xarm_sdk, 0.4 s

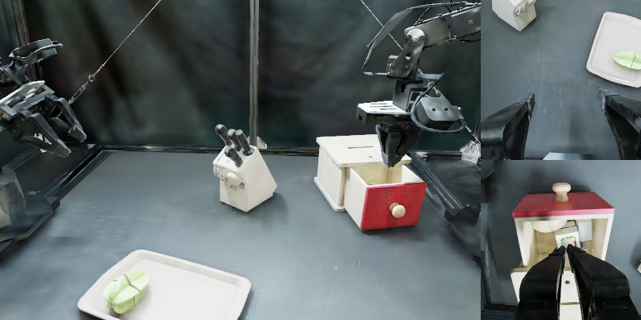R 91 -266 130, 0 2 -100, -23 97 2, 0. L 16 291 181, 6 -76 -65, -100 -9 1, 69. Camera -583 -35 416, 92 6 -40, 7 -100 0
right.set_servo_cartesian([90.9, -266.0, 130.3, 179.0, 0.3, -167.0])
right.set_gripper_position(0)
left.set_servo_cartesian([16.2, 291.2, 181.4, 178.8, -49.4, -83.9])
left.set_gripper_position(850)

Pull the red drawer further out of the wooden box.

right.set_servo_cartesian([82.7, -271.2, 88.2, 179.2, 1.4, -166.8])
left.set_servo_cartesian([16.2, 291.2, 181.4, 178.9, -49.4, -83.8])
